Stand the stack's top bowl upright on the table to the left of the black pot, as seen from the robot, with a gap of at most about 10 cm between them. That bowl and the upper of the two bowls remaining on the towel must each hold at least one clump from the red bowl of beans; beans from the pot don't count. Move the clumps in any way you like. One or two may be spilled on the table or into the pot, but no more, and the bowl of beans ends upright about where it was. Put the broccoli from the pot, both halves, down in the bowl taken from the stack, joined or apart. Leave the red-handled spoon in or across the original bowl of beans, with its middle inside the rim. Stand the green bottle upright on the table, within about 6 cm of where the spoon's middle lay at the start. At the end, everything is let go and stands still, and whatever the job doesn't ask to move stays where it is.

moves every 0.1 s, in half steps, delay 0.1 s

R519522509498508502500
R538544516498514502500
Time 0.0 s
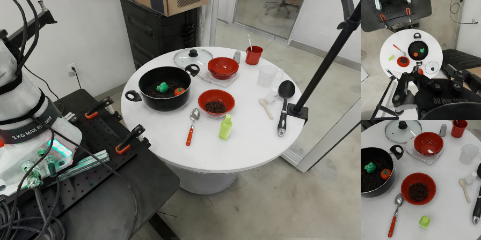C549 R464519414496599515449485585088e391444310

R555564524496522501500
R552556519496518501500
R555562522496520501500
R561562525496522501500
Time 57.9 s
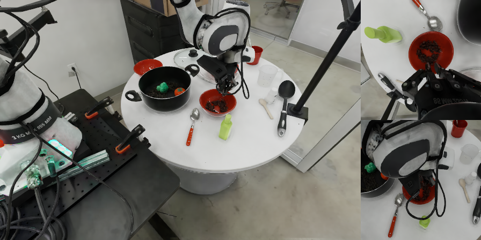C549 R541634401500600500449500586021e472487355

hold
R502506502
R504504503
R504504503
R504504503
R504504501
R504504501
R504504501
R504504501
R498516500500516500493
R490528497500530500493
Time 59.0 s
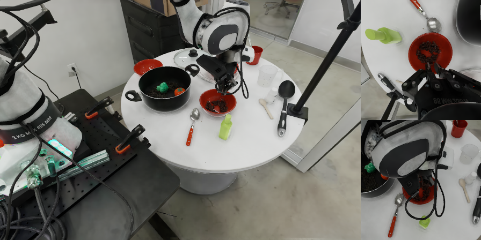C549 R541633401500600500449500586020e472486355

R488540496500544500491
R486548496500552498495
R490550499499554496491
R492552501499556496500
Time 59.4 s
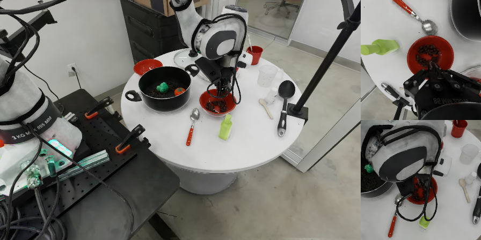C549 R538638400498600500465499594009e473489356

R495550503499556496500
R501550504501556494500
R507550505501542494500
R512550504499528494500
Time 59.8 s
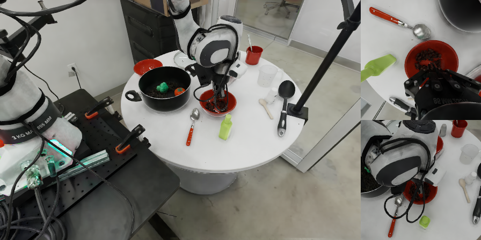C549 R535645399497600500489500599005e473492360

R514544504499516494494
R515538506499512494514
R517528508501508494500
R517520508501508494500
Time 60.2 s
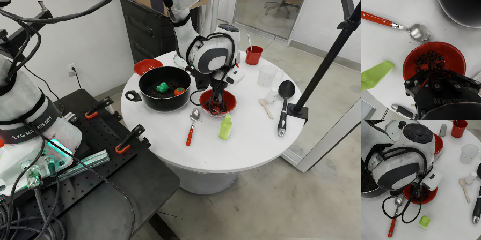C549 R535650399497600500496500600003e474496361

R517512508501508494494
R515508506501508494486
R515506506501506494488
R513508506501506494500
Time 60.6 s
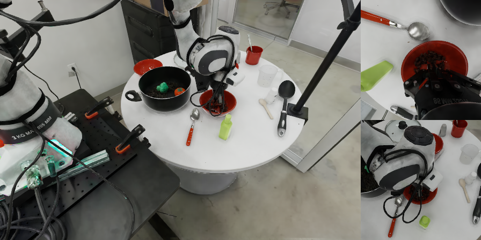C549 R535652399497600500496500600008e474498362

R513508506501506494527
R512510504499506494527
R497508504499504496524
R486504502498502498515
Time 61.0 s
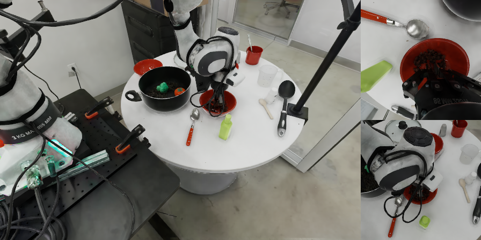C549 R536653400499600500498500600018e474499363

R474502500500502500506
R468500496
R467500493
R464500495
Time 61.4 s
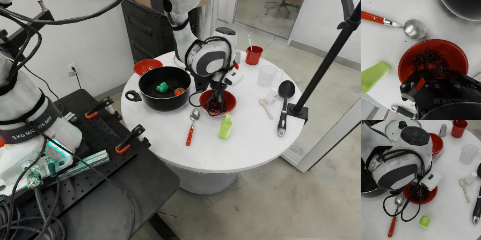C549 R536653401501600500499500600033e473499364

R465500493
R465500493
R467500493
R469500492
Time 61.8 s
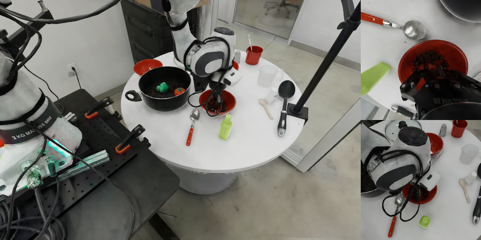C549 R536653401501600500499500600033e473499364

R469500492499500504467
R471500492499500504467
R473500494499500504470
R480502499500500502479
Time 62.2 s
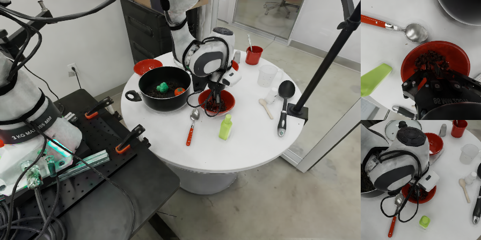C549 R534653400501600500499500600017e473498364

R486502502500500502485
R488502500500500502485
R490502501500500502485
R492502499
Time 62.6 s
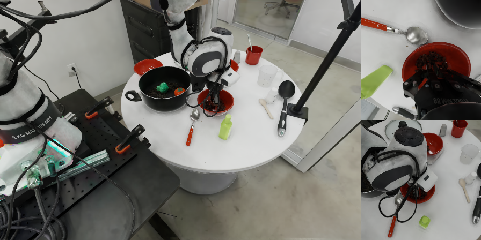C549 R533653400500600500499500600014e472497365

R494502499
R496502499
R496502499
R496494499
R496486499
R508452497
R525418497
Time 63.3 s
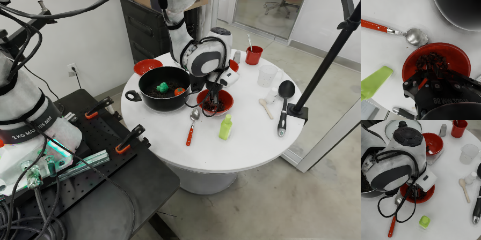C549 R531653400500600500499500600014e472496364

R557384494
R582360489
R573384486
R555420486
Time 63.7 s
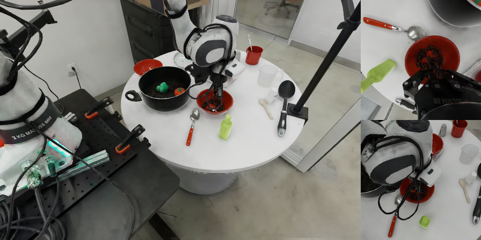C549 R537642401500600500500500600014e471491363

R532458488
R520482491
R515488494
R517488494
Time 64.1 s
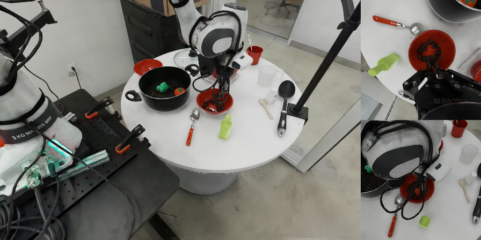C549 R540636399500600500501500600014e470487360

R519488497
R514490498
R508494499
hold
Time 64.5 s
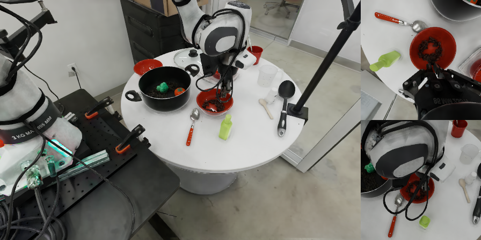C549 R542634399500600500499500600014e470487360

hold
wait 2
R468476526
R438450550
R418442565
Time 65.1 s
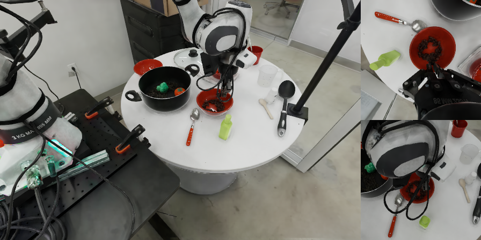C549 R542633400500600500498500600014e469486360

R405440569
R404446561
R428462536
R433470531
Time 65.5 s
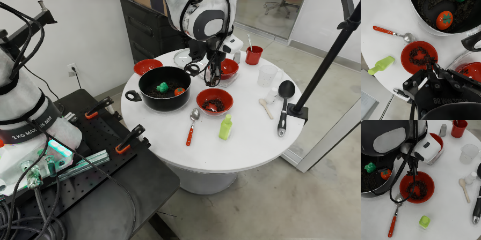C549 R530626412500600500496500600014e463480364

R433474531498506500490
R426472540498506500490
R439476534
R434476537
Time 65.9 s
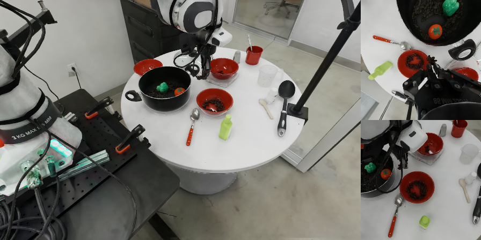C549 R522623418499600500497500600014e458476366

R434476539
R427476542498506498490
R441480532
R437480533
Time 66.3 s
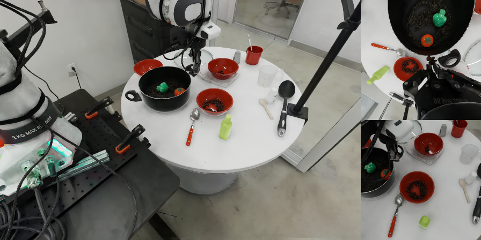C549 R513620426499600500497500600014e453473368

R436482535
R429482543
R443486532
R440488536
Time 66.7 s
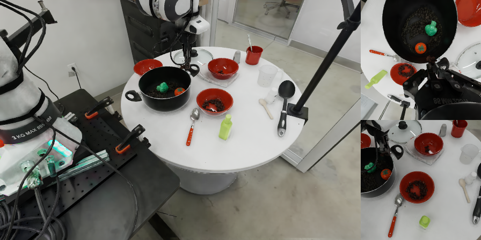C549 R503618433499600500497500600014e448471371

R438488538
R431490543
R445492533
R442494536
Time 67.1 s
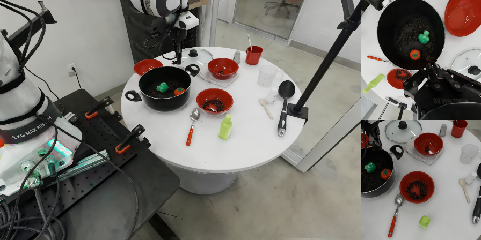C549 R494617441499600500497500600014e444471374

R440498538
R435500545
R448500537
R448506541
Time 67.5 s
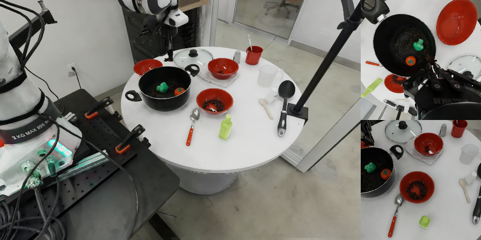C549 R486617446499600500497500600014e440471376

R447512547
R442518556
R455520546
R455532550
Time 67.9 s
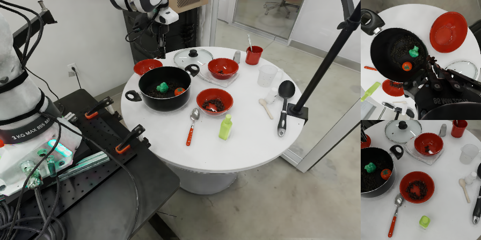C549 R475617454499600500497500600014e436471379

R454542552
R447552557
R459546549
R461558549
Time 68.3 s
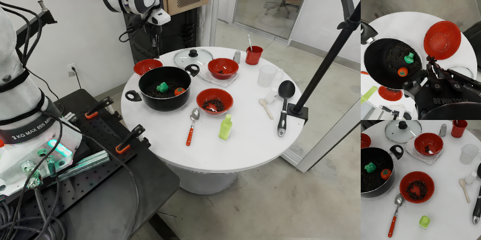C549 R467620460499600500497500600014e433474383

R465566548
R462578551
R471566544
R478576541
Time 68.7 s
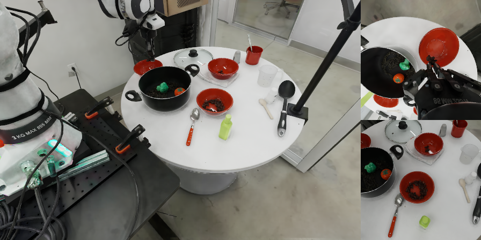C549 R460627465499600498497502600014e431480388

R484580538505504497490
R489582535505504497490
R491578533507504497490
R494562531507504497490
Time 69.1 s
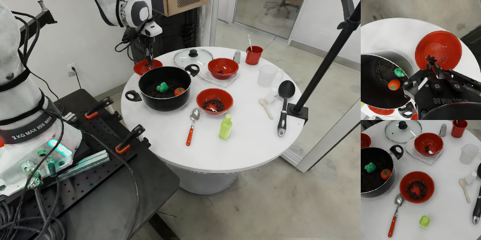C549 R457636467498600497497503600014e430487393

R496552528507504497490
R496546526507506497490
R497542524507506497490
R497540522507504497490
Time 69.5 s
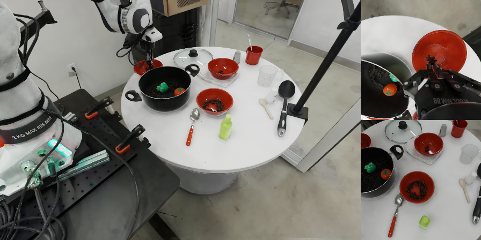C549 R456642468498600497497503600014e431493395

R497538522507504497490
R497536520507504497490
R497536520507504497490
R497536520507504497490
